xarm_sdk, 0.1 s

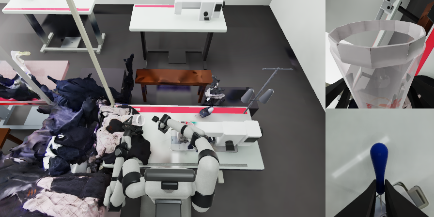R 471 29 64, 17 6 -98, 83 -55 11, 12. L 454 242 226, 96 -27 -4, -16 -45 -88, 72. Camera -129 19 1349, 52 2 -85, 3 -100 0
right.set_servo_cartesian([470.7, 29.4, 63.8, 173.5, -8.1, 57.3])
right.set_gripper_position(111)
left.set_servo_cartesian([454.2, 241.6, 225.8, -92.7, -28.5, -104.4])
left.set_gripper_position(684)

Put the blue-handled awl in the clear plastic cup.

right.set_servo_cartesian([473.0, 26.6, 67.0, 172.7, -7.7, 57.4])
right.set_gripper_position(25)
left.set_servo_cartesian([454.2, 241.6, 225.5, -92.7, -28.6, -104.4])
left.set_gripper_position(644)
